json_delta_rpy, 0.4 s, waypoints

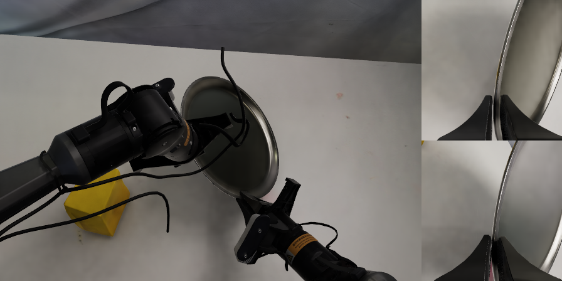R 266 -95 113, 73 56 -39, 65 -40 64, 5. L 316 5 198, 37 -14 -92, 38 -88 29, 5. Camera 9 -47 734, 52 3 -85, 6 -100 0

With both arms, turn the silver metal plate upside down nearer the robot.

{"right": {"position": {"x": 3.9, "y": 2.2, "z": 6.0}, "rotation": {"roll": 0.5, "pitch": -0.6, "yaw": 0.0}, "grip": 0.00}, "left": {"position": {"x": 4.1, "y": -1.8, "z": 4.0}, "rotation": {"roll": -1.4, "pitch": -0.3, "yaw": 0.6}, "grip": 0.00}}
